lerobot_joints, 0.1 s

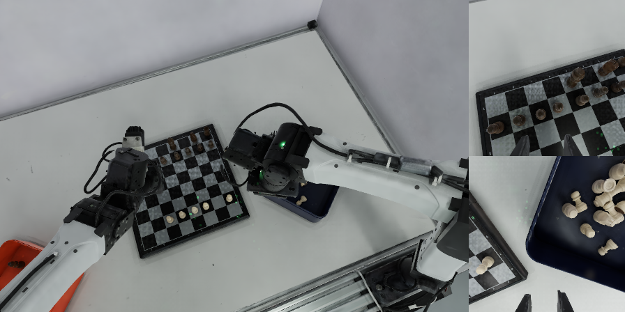R joints 43 111 91 -67 5 71, 287 -157 113, 9 -3 -99, -47 -88 -1, 22. L joints -40 118 83 -13 -14 -17, 440 90 103, 66 -23 -72, -32 -95 1, 28. Camera 127 -12 771, 36 -14 -92, -36 -93 0
{"right_j1.pos": 42.5, "right_j2.pos": 110.9, "right_j3.pos": 91.0, "right_j4.pos": -67.2, "right_j5.pos": 5.2, "right_j6.pos": 70.8, "right_grip.pos": 23, "left_j1.pos": -39.6, "left_j2.pos": 117.5, "left_j3.pos": 82.9, "left_j4.pos": -13.1, "left_j5.pos": -14.1, "left_j6.pos": -17.1, "left_grip.pos": 30}

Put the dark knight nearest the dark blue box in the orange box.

{"right_j1.pos": 40.4, "right_j2.pos": 109.8, "right_j3.pos": 87.9, "right_j4.pos": -66.8, "right_j5.pos": 6.9, "right_j6.pos": 79.5, "right_grip.pos": 23, "left_j1.pos": -42.8, "left_j2.pos": 125.9, "left_j3.pos": 97.1, "left_j4.pos": -20.6, "left_j5.pos": -16.7, "left_j6.pos": -19.7, "left_grip.pos": 31}
